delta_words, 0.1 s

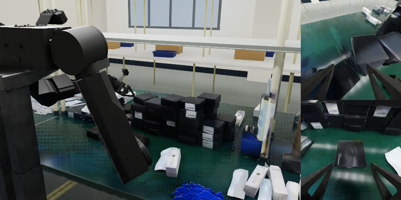R -87 570 1134, 32 58 75, 92 1 -39, 99. L -119 430 1450, 71 59 39, 50 -3 -86, 81. Camera 627, 0 31 95, 100 0 0

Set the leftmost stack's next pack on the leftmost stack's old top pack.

R right 4 up 32 near 2 tipnear 1 tipright 1 open 1 L right 15 up 14 near 21 tipnear 3 ccw 5 tipright 3 open 19
